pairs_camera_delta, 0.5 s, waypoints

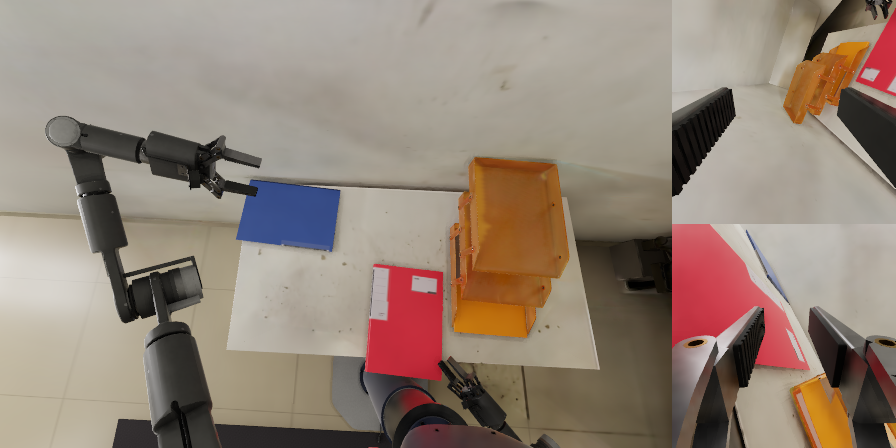R 342 430 973, -62 -74 26, 41 -58 -70, 35. L -152 -89 620, 96 21 19, -28 57 77, 74. Camera 1119, 0 -29 -96

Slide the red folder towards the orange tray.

R: position x=-16 y=-12 z=+5 rotation rx=-8.7 ry=-9.1 rz=+4.1 grip=+9 | L: position x=+0 y=+0 z=+0 rotation rx=+0.0 ry=+0.0 rz=+0.0 grip=+1
